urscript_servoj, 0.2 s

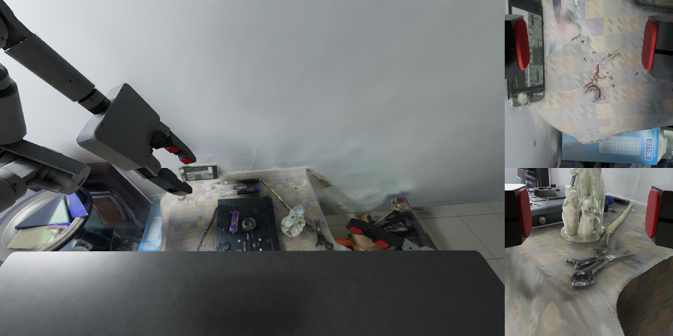R joints 42 -61 99 80 -40 79 -141, 275 -298 89, 53 85 -7, 85 -53 1, 106. L joints -154 -79 126 -113 -74 124 6, 476 213 161, 8 -31 -95, -100 -3 -8, 106. Torso joints 386. Base. Head 0 52. Camera 139 -1 638, 61 -1 -79, -1 -100 1
servoj([0.7390, -1.0575, 1.7315, 1.3977, -0.6955, 1.3871, -2.4678]) # right
rq_move(0) # right
servoj([-2.6885, -1.3794, 2.2012, -1.9714, -1.2939, 2.1617, 0.0997]) # left
rq_move(0) # left
set_torso([0.386])
set_base([0.000, 0.000, 0.0000])
set_head([0.0002, 0.9062])

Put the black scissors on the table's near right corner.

halt
